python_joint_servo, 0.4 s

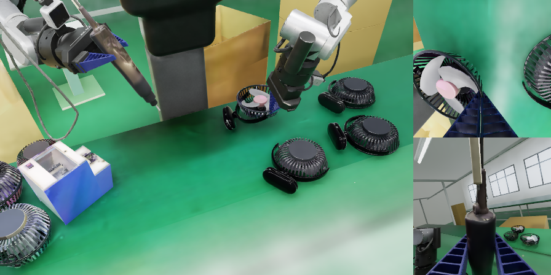R joints 35 -64 -6 -138 -34 -29 -59, 339 -204 409, 77 56 30, 63 -74 -23, 37. L joints -59 59 -63 -100 90 84 -54, 272 179 90, -31 -6 -95, 95 0 -31, 4. Camera 933 -214 700, -70 20 -68, 33 94 -6
right.servo_j([0.613, -1.118, -0.096, -2.412, -0.590, -0.509, -1.026])
right.gripper.move(0.037)
left.servo_j([-1.035, 1.028, -1.108, -1.753, 1.569, 1.460, -0.944])
left.gripper.move(0.004)

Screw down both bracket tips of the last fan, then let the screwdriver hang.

right.gripper.move(0.000)
left.servo_j([-1.047, 1.027, -1.098, -1.766, 1.571, 1.463, -0.943])
left.gripper.move(0.000)
